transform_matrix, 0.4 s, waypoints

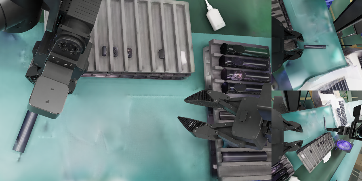R 217 -150 124, 28 52 -81, 89 -46 1, 36. L 279 117 53, -21 7 -98, 36 93 -1, 34. Camera 146 199 748, 16 -36 -92, -6 -93 35
right matrix: 0.366 0.887 0.281 0.217 0.717 -0.461 0.523 -0.150 0.593 0.010 -0.805 0.124; gripper: 0.036
left matrix: -0.910 0.357 -0.210 0.279 0.351 0.934 0.069 0.117 0.221 -0.011 -0.975 0.053; gripper: 0.034

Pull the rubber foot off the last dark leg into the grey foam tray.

right matrix: 0.387 0.869 0.308 0.224 0.676 -0.495 0.546 -0.134 0.627 -0.003 -0.779 0.124
left matrix: -0.907 0.368 -0.203 0.278 0.358 0.930 0.084 0.121 0.220 0.003 -0.976 0.034; gripper: 0.035
